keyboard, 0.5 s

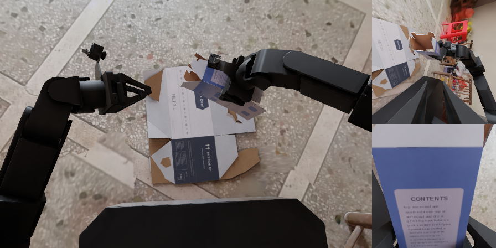R 137 690 272, -33 94 9, 33 2 94, 64. L -74 560 207, 87 45 23, 46 -89 -2, 28. Camera 950, 3 97 24, 100 -4 0

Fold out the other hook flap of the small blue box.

R> a9 f31 w12 k1 e20 l3 x13 L> a11 f35 s3 i4 q1 j19
